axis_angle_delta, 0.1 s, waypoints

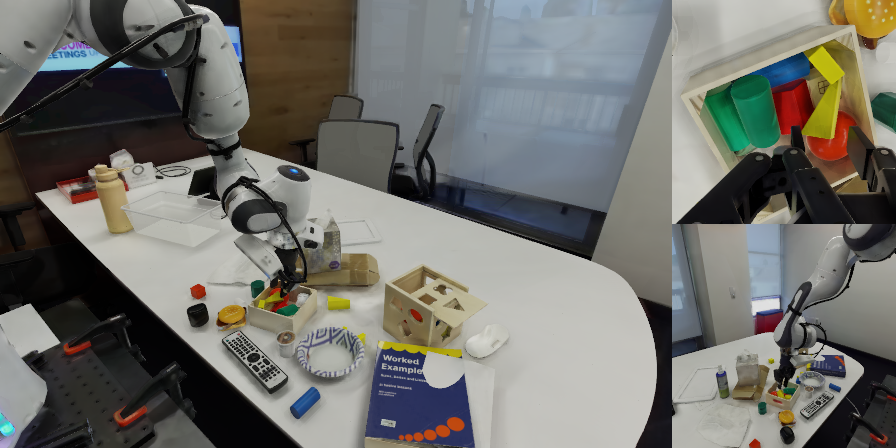R 563 29 89, 1 25 -97, 9 96 25, 37. Camera 34 -595 659, 70 57 -43, 63 -78 -1

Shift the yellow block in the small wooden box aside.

position: 0.5 0.4 -1.2; rotation: -0.78 -0.56 0.28 0.5; gripper: 3.7
